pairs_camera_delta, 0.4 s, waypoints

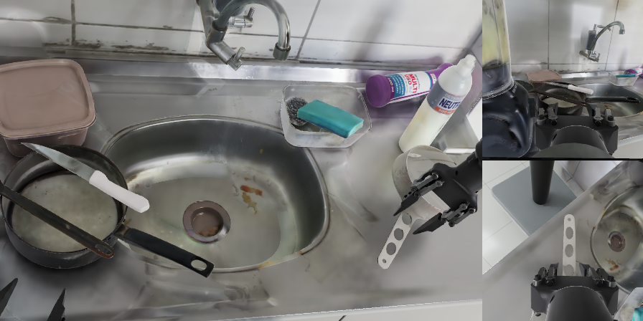R 279 101 956, -52 57 64, -73 -68 2, 45. L -252 162 711, 12 -57 81, 98 21 1, 62. Camera 976, 21 -58 -78

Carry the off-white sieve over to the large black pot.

R: position x=-101 y=-15 z=-54 rotation rx=+7.4 ry=-14.4 rz=+4.6 grip=-45 | L: position x=+6 y=-2 z=+1 rotation rx=+6.1 ry=+22.7 rz=-15.9 grip=-1
